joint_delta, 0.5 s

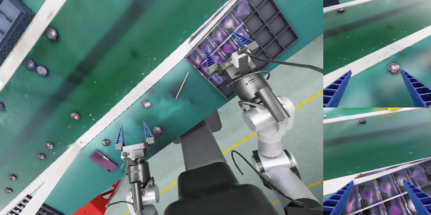R joints 3 -9 1 -120 -14 56 -95, 434 -220 98, 80 13 -59, 15 -99 -2, 103. L joints 49 18 -12 -141 11 28 93, 247 214 106, 81 -14 -57, -15 -99 2, 103. Camera 536 -40 706, -39 16 -91, -38 -93 0

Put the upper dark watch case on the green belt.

R469510522460508655651500 L441426445541432560527459
